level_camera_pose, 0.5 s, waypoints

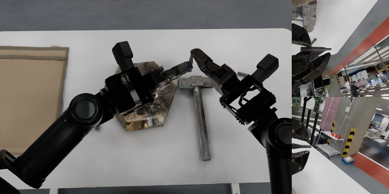R 163 688 459, -47 33 82, 46 88 -9, 22. L 140 689 414, 76 36 54, 47 -88 -6, 13. Camera 864, 2 91 42, 100 -2 0
R541672365453533582546588491022 L535672354576536554547412494013

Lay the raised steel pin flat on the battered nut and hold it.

R546671363455536582553584492030 L530674352574542552556418486000
